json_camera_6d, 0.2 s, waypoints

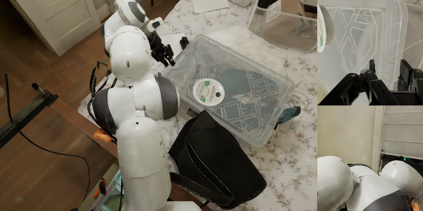R 55 -202 866, 61 66 44, -56 -4 83, 44. Camera 965, 0 -42 -91
{"arm": {"position": [0.055, -0.202, 0.866], "rotation": [-0.563, 0.749, -0.350, -0.562, -0.037, 0.826], "gripper": 0.044}}

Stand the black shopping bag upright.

{"arm": {"position": [0.042, -0.220, 0.848], "rotation": [-0.563, 0.750, -0.348, -0.564, -0.041, 0.825], "gripper": 0.044}}
